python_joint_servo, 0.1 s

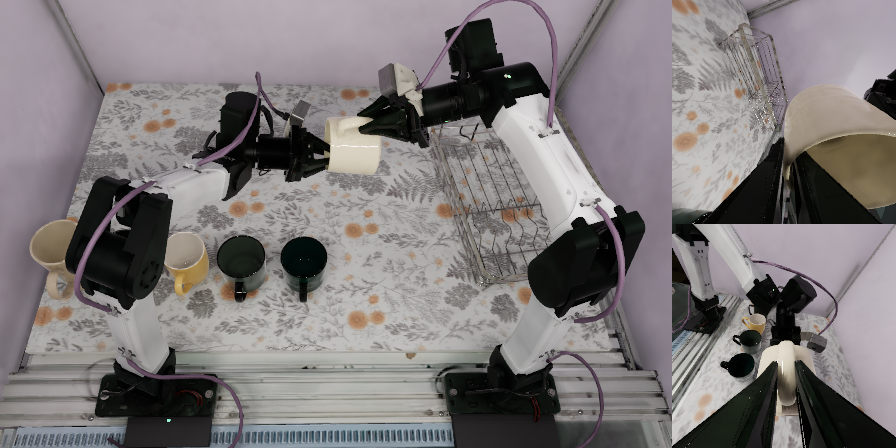R joints 19 100 106 -57 -57 -62, 345 -45 350, 6 91 -42, 97 5 24, 17. L joints -22 105 66 19 62 -61, 370 -4 231, 8 -98 -16, -19 -17 97, 9. Camera -187 37 939, 51 -5 -86, -1 -100 4
right.servo_j([0.325, 1.750, 1.857, -0.996, -0.999, -1.075])
right.gripper.move(0.017)
left.servo_j([-0.387, 1.825, 1.151, 0.332, 1.082, -1.058])
left.gripper.move(0.009)

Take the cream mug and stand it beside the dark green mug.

right.servo_j([0.320, 1.736, 1.840, -0.988, -0.995, -1.056])
right.gripper.move(0.000)
left.servo_j([-0.374, 1.816, 1.148, 0.336, 1.095, -1.050])
left.gripper.move(0.000)
